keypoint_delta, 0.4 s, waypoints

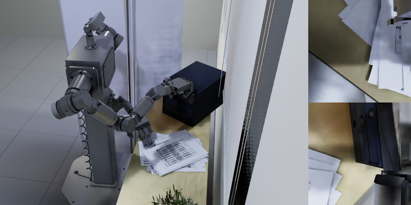R 152 1111 1711, -5 96 26, -98 1 -20, 76, tips -59 -49 146, -82 -139 145, -55 -152 142, -6 -90 64. L -91 1340 1562, -11 99 -3, 83 8 -55, 94, tips -60 63 141, -80 167 130, -59 194 128, -11 105 33. Camera 1374, 0 56 83, 100 0 0

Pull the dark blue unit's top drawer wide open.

R498504497499504498490498497t500501500m497496501r500500500 L500500500504500497496500502t500500500r500500500
